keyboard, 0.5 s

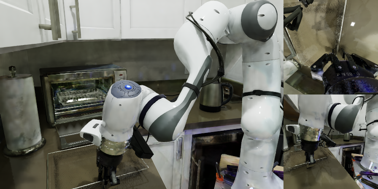R -120 438 535, -24 94 23, 44 32 -84, 28. Camera 457, 0 27 96, 100 0 0

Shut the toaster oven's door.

> d11 r43 w33 i5 e1 j2 z29
